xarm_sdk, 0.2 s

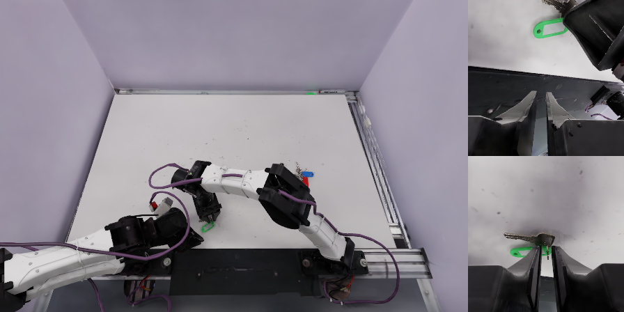R 145 89 21, -1 -1 -100, 34 -94 1, 10. L 64 122 64, 30 -44 -85, 53 -67 53, 13. Camera -110 11 854, 52 0 -86, 0 -100 0
right.set_servo_cartesian([145.4, 89.1, 20.8, 179.6, 1.0, 19.6])
right.set_gripper_position(93)
left.set_servo_cartesian([63.5, 121.9, 63.9, 148.2, 2.0, 37.3])
left.set_gripper_position(117)

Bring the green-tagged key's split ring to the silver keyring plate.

right.set_servo_cartesian([148.6, 90.5, 20.2, 180.4, 4.5, 20.8])
right.set_gripper_position(91)
left.set_servo_cartesian([63.6, 122.0, 64.0, 148.2, 1.9, 37.3])
left.set_gripper_position(113)
